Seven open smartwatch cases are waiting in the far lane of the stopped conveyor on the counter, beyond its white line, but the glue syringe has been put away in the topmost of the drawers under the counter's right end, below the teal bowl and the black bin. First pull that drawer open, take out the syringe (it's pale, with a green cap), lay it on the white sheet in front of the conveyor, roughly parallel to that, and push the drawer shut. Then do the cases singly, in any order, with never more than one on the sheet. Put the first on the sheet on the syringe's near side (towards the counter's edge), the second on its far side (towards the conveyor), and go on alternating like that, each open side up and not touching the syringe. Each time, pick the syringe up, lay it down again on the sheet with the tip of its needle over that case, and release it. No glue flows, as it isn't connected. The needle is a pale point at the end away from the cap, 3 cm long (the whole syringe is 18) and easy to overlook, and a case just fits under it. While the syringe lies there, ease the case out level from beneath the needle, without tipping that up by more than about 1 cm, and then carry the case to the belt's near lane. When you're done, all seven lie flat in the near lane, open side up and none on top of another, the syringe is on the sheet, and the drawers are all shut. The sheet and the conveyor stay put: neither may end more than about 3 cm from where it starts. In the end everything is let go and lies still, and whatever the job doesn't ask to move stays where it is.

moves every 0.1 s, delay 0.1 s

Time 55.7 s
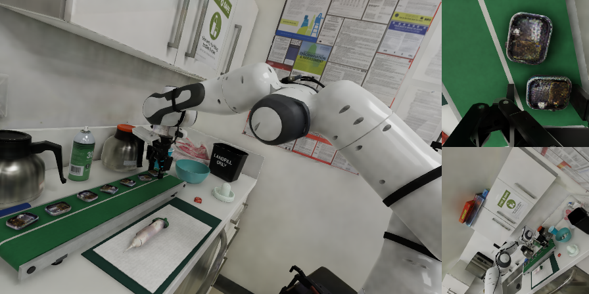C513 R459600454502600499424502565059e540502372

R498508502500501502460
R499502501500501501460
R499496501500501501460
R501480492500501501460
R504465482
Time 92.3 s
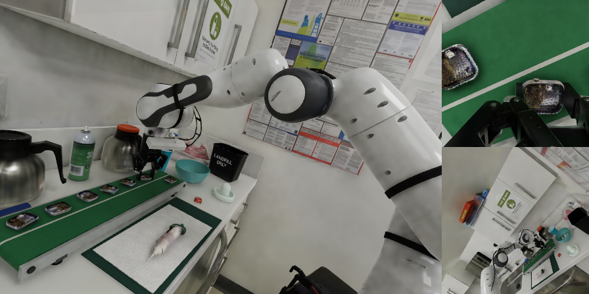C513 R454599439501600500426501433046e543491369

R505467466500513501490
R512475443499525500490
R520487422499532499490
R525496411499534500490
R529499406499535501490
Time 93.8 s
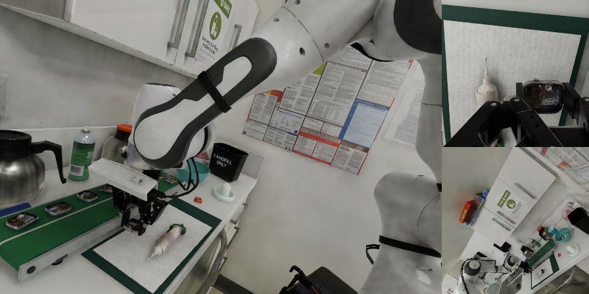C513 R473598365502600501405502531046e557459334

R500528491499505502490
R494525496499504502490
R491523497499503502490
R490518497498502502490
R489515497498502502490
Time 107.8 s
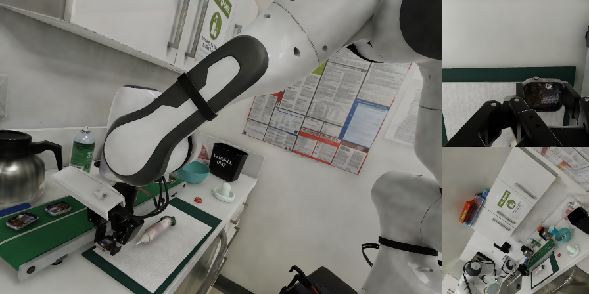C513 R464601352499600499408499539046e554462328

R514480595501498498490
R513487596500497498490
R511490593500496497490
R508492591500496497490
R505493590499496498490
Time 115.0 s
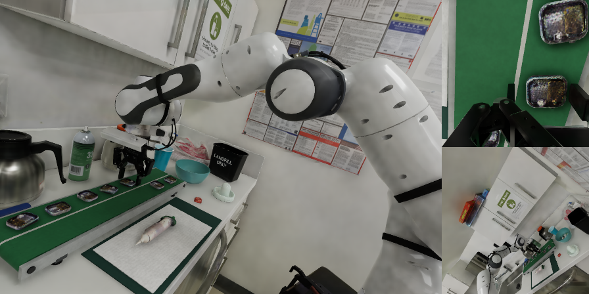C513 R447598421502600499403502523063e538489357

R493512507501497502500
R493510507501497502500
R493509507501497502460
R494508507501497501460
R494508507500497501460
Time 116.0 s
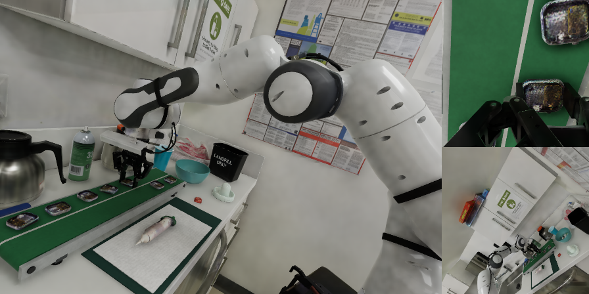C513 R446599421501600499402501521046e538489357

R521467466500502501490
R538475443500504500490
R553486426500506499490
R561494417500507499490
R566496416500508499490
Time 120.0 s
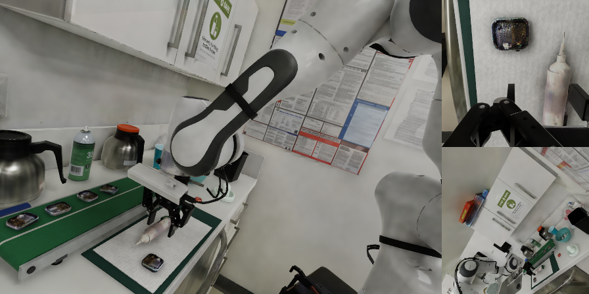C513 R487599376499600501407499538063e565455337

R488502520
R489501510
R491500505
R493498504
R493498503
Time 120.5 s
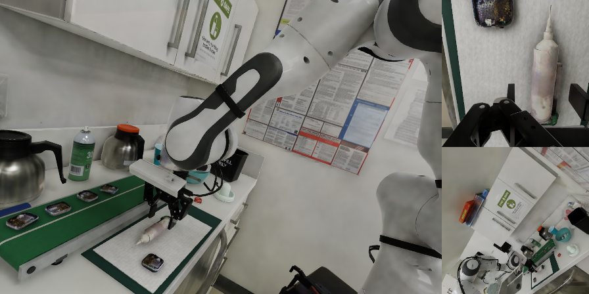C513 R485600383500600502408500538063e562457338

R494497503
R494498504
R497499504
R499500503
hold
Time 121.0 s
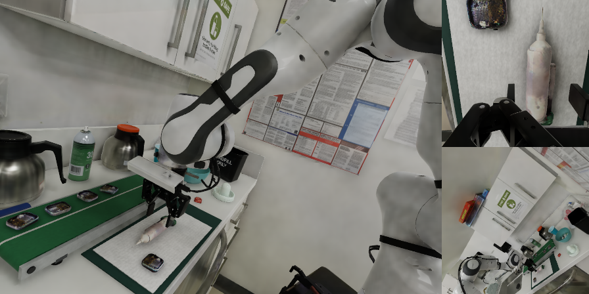C513 R483599383500600500408500539063e561457339

hold
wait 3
R500506499
R500513499
R500521499
R499526499500501500500
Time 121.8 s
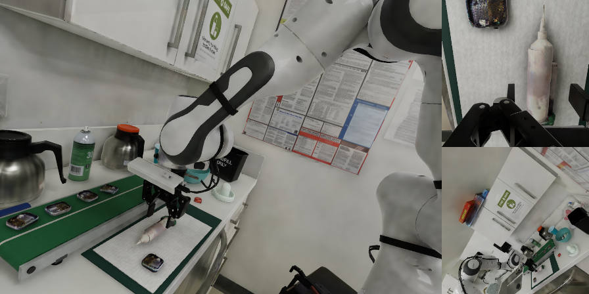C513 R484600383501600499408501540063e560458339

R497526500
R495523501
R494518502
R494514502502500503500
R494510502502500503500
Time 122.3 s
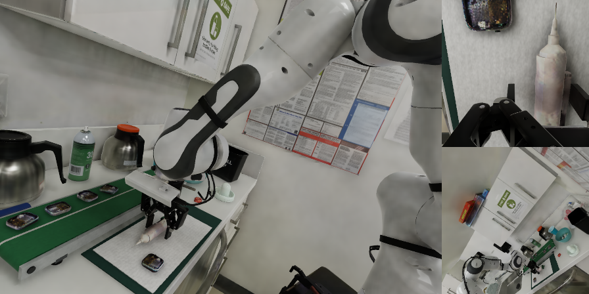C513 R485608382503600498409503540063e555462339

R495507501501500503500
R495505501501500503460
R495503501501500503460
R495502501501500502460
R495502501501500502460
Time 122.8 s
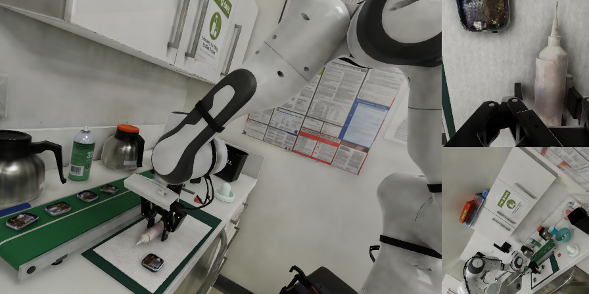C513 R485610383502600499409502540044e554463339

R498503500500500502462
R499504500500501501472
R500497500500500501473
R500489500501500501473
R511476495501499501474
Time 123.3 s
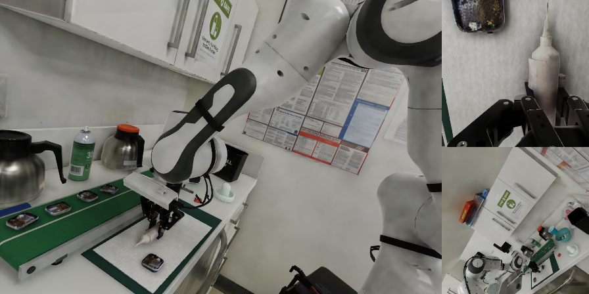C513 R484610383501600499409502541027e554462339

R522463491
R538468485501497500490
R551477478500496500490
R548494478
R538507483
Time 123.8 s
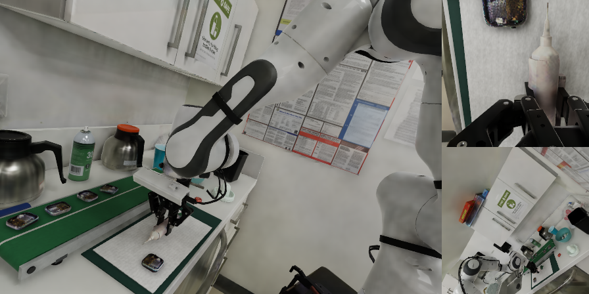C513 R489604382501600499408501538027e560458338

R525512489
R514513493
R506511495
R502509497
R502507499
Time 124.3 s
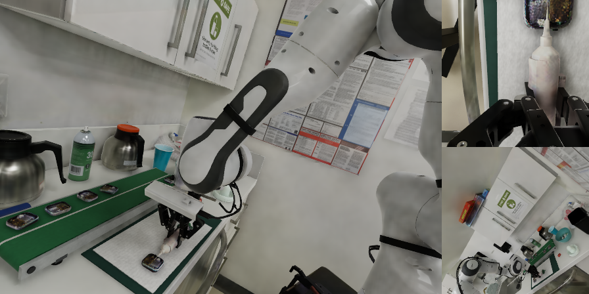C513 R498609377502600499407502537027e562456338

R501505500
R501503500
R501503500
R501503500
R501503500
R501503500
R501503500
R501503500
R501503500
R501499500501500501540
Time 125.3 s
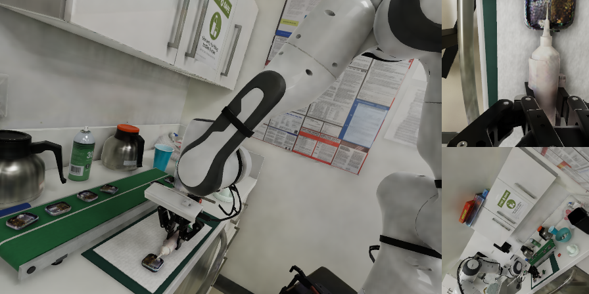C513 R498610377502600499407502537027e561457338

R501496500501500501540
R499495494501500501540
R497495488501500501537
R492493472501501501528
R487492458501502501518
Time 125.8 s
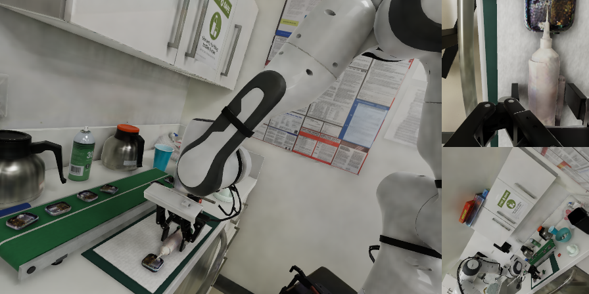C513 R497610376502600499407502536060e561457337

R485493453501502501509
R486494454
R490498466
R493502476
R496504486501503501500
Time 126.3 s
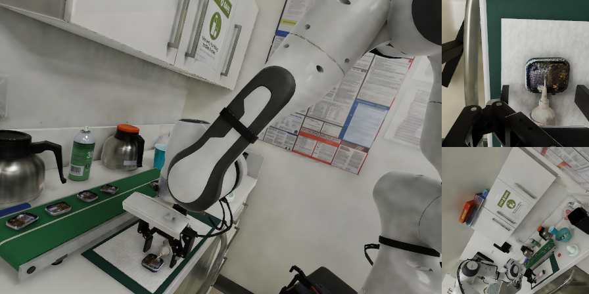C513 R492610361501600498407502536074e560457332

R497507490501503501500
R497507493502503501500
R497506494501503501500
R497504496
R497502497
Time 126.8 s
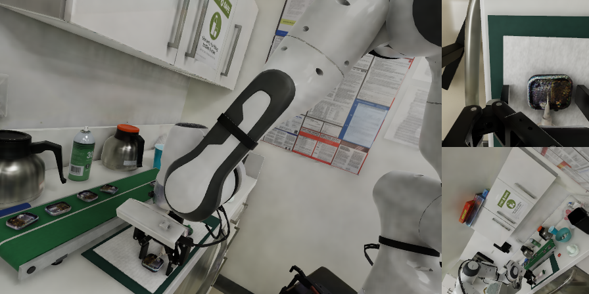C513 R492612358501600499407502537074e559458331

R498502497
R498502497
R498502497
R498502497
R499502498
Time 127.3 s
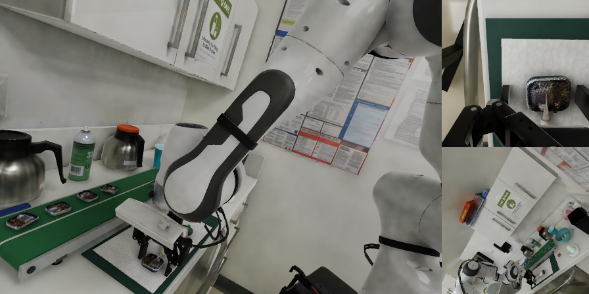C513 R491612357500600499407501538074e559458331

R500502499
hold
hold
hold
R498498501501499499494
R496494502501499499494
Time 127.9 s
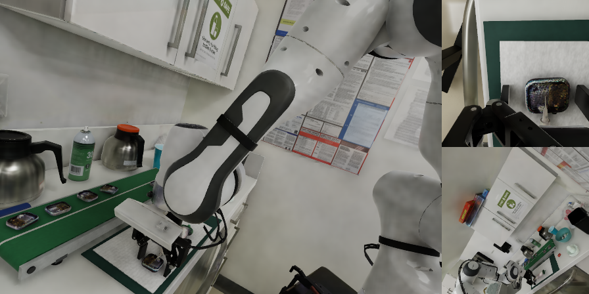C513 R491612357500600499408500539074e559458331

R497494502501499499460
R499496501501499499460
R501497503500499499460
R502499504501499498460
R503501505501499498460
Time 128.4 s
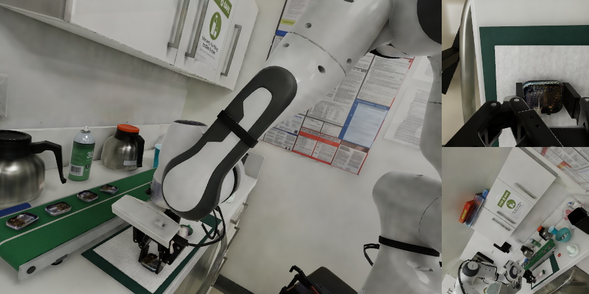C513 R489610356499600499408499539046e560457331

R503501505501499498460
R501498500501499498460
R498494494
R494494484
R490495475
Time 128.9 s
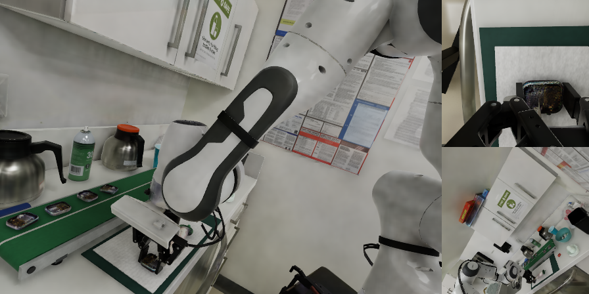C513 R489610355499600499408499539046e560457330

R488489473
R487484474
R484463484
R482443494
R480442527
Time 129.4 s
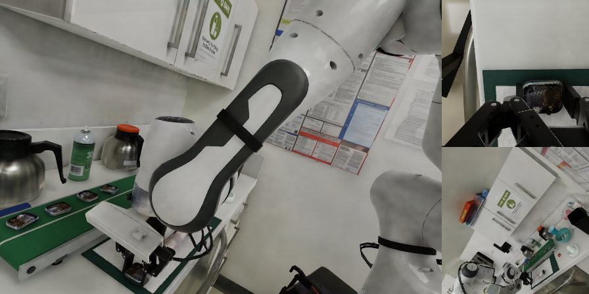C513 R483608345500600500408500538046e560457327

R479447554
R482463579
R483477591
R483486595499497498490
R479492593499496498490
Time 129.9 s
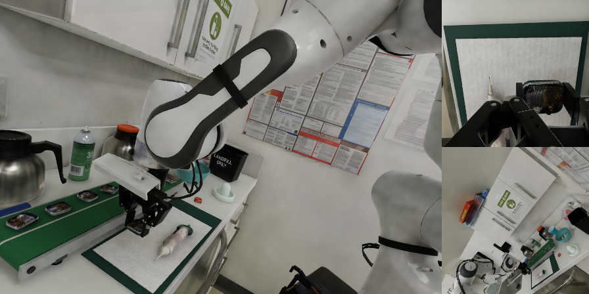C513 R474594366499600501409499540046e562456332

R476495591499496498490
R474496589498496499490
R474496582498496499490
R476496575498497499490
R479500559498497499490
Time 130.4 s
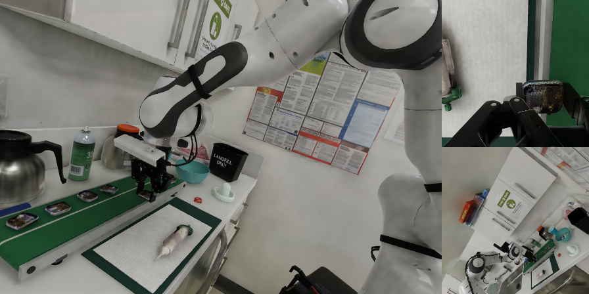C513 R467593400500600501408499539046e552465342

R482503546498497499490
R486508529497497499490
R489511518497497500490
R493510510497497500490
R496507507497497500490
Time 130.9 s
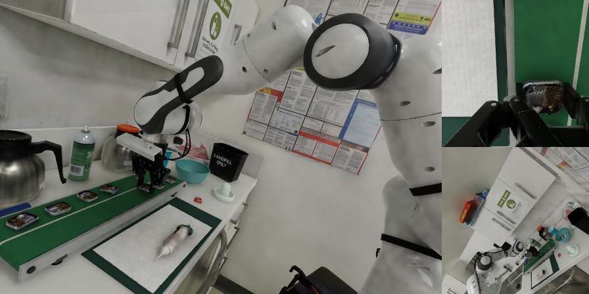C513 R463597414501600502408500539046e545473349

R497502505498497500490
R497499504498498501490
R500500500500500500490
hold
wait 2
R500499500500500500517
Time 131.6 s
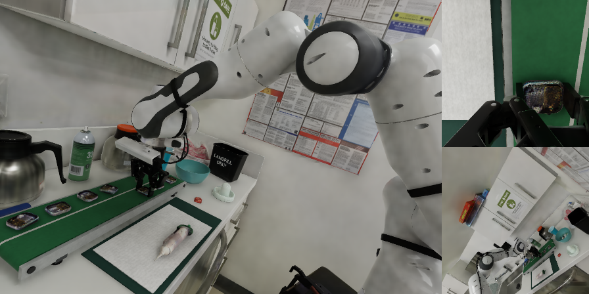C513 R462599415502600501408501539046e544476350

R500498500500500500517
R500493500500500500517
R500487501500500500511
R492476498500498500500
R485466496500496501500
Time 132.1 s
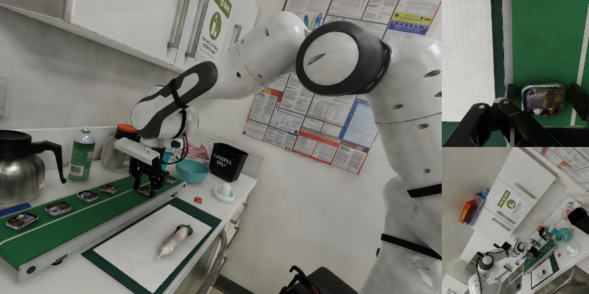C513 R462600414502600502408501538063e543476349

R467470487499488500500
R453477480498481500500
R449486479498478499500
R449495483499478499500
R462500493500482498500
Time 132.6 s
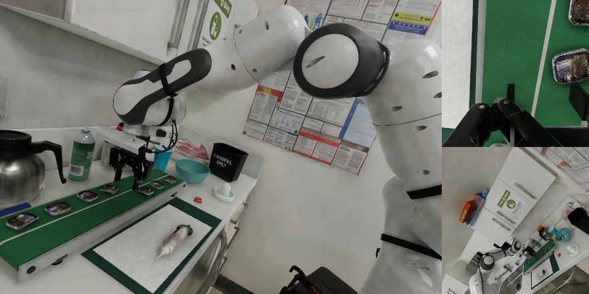C513 R447593406499600500403499524063e541478348

R473500500500486498500
R486497507500490498500
R495493510500494499500
R500491511500495499500
R503489509500496498500
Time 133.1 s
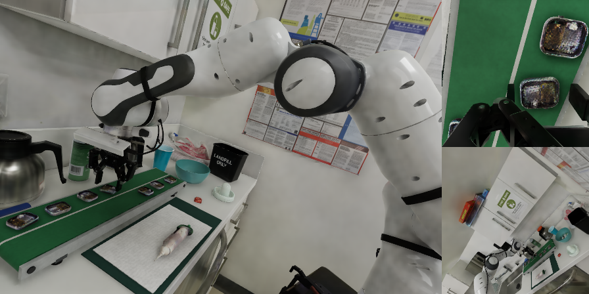C513 R438596403499600500401499513063e537486349

R503489507500496498500
R503490506500497498500
R503491506
R503494504
R502497501
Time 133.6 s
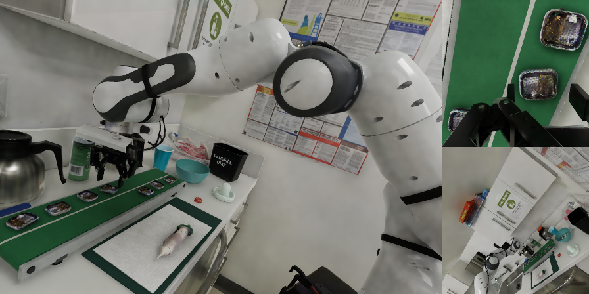C513 R438594405500600500401500510063e537486350

R502499499
R501499498
R501499498
R501499499
hold
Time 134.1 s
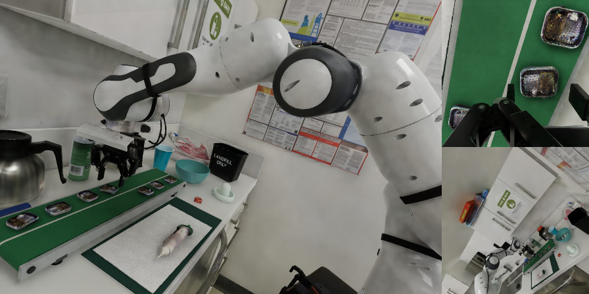C513 R438593405500600500400500509063e537486350

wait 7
R502500499
R502500499
hold
R502501499
R501506499500499500500
R500510499
R498515500500497501500
R496519500500496501500
R494520502500495501500
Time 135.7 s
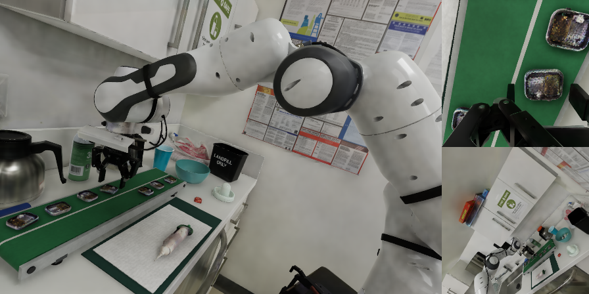C513 R439594404502600499400502509063e537486350

R492521503501496502500
R490519505501496503500
R489517506501497503500
R490514506501497503500
R489511506501498503500
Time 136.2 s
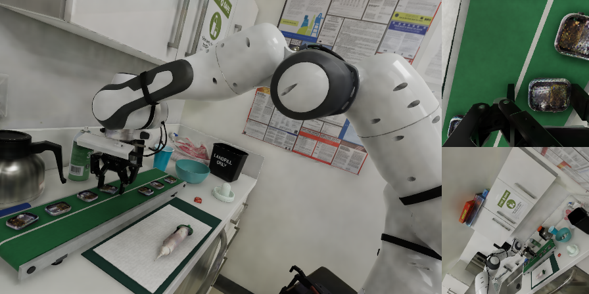C513 R440599403503600499400503506063e536488350

R489509506501498503460
R489509506501498503460
R489508506501498503460
R491509506501498502460
R493503506500499502460
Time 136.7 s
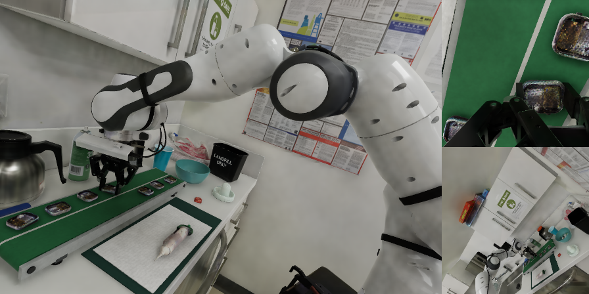C513 R439599403502600500400502505046e536488350

R493495506500499502460
R501481497500501502460
R508466489500503502490
R528469467500509502490
R548478447500514501490
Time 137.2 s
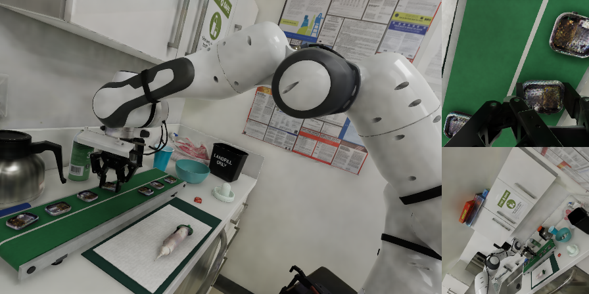C513 R439596403501600499400501505046e537485349

R565490432501517500490
R576497425501518500490
R581501425501520500490
R582501428501521500490
R571510442500517501490
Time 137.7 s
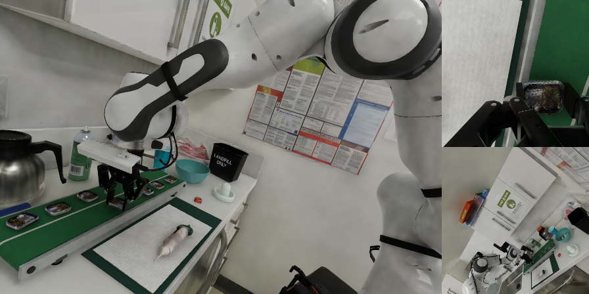C513 R457596380501600500403501523046e547468338

R558519455500514502490
R539525475500509502490
R523527488500507502490
R510523495500506502490
R501520499500505502490
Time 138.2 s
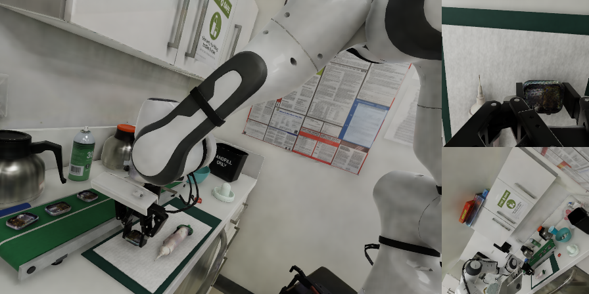C513 R475605365502600500406502533046e554461332

R496516501500504502490
R494514501500504503490
R493510502499504503490
R493507502499504503490
R494506502499503502490
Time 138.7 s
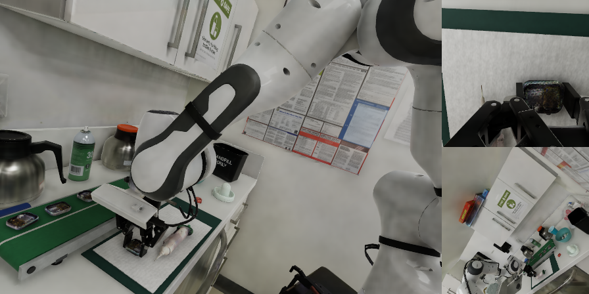C513 R476610365502600500406502534046e552463332

R494506503500503502490
R494506503500503502490
R494506503500503502490
R494506503500503502490
R494506503500503502490
R494506503500503502490
R494506503500503502490
R495502502500503502517
R497498501500503502517
R497492501500503502517
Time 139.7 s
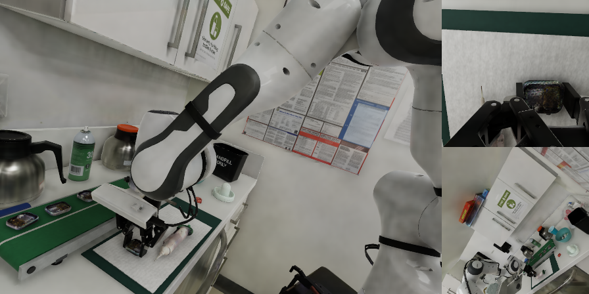C513 R476610365502600500406502535046e552463332

R498487501500503502510
R504473503500503502500
R510459506500503502500
R533462516500503501500
R555469524499504501500
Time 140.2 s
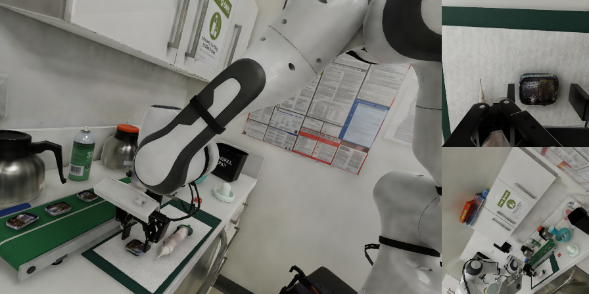C513 R476606366500600501406500535063e555461332

R564480526498504500500
R564487526498503501500
R547489520
R533491514
R518491507
